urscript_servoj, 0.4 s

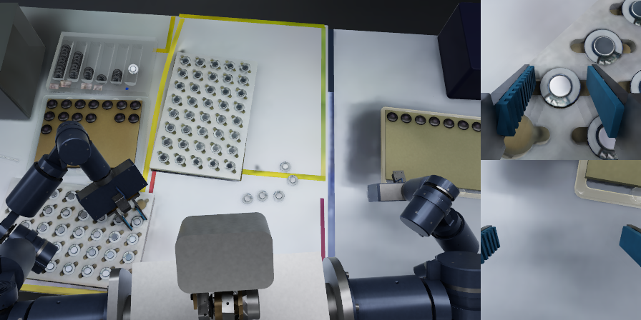R joints 120 -68 61 133 33 -129 -130, 308 -429 56, 29 0 -96, -2 -100 0, 91. L joints -119 -76 131 -102 -70 113 83, 283 250 13, -47 -33 -82, -57 82 0, 39. Camera -47 -12 1155, 40 -2 -92, -6 -100 0
servoj([2.0922, -1.1877, 1.0629, 2.3127, 0.5791, -2.2460, -2.2771]) # right
rq_move(1) # right
servoj([-2.0796, -1.3225, 2.2917, -1.7773, -1.2170, 1.9723, 1.4413]) # left
rq_move(146) # left

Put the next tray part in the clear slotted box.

servoj([2.0841, -1.1826, 1.0653, 2.3126, 0.5749, -2.2389, -2.2817]) # right
servoj([-2.0742, -1.3198, 2.2936, -1.7826, -1.2104, 1.9681, 1.4446]) # left
rq_move(221) # left
